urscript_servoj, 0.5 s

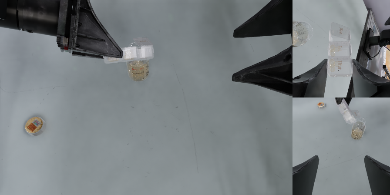R joints -1 78 50 -16 -71 -43, 303 -156 198, 25 94 -23, 97 -25 1, 76. L joints -17 113 79 -18 63 -9, 361 36 150, 1 -94 -35, -54 -31 78, 38. Camera 96 -14 459, 48 0 -88, -6 -100 -3
servoj([-0.0116, 1.3666, 0.8707, -0.2811, -1.2464, -0.7493]) # right
rq_move(26) # right
servoj([-0.2936, 1.9687, 1.3825, -0.3202, 1.0941, -0.1510]) # left
rq_move(140) # left

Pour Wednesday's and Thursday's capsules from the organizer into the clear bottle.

rq_move(25) # right
servoj([-0.3414, 1.8171, 1.1686, -0.0911, 1.1003, 0.2045]) # left
rq_move(255) # left
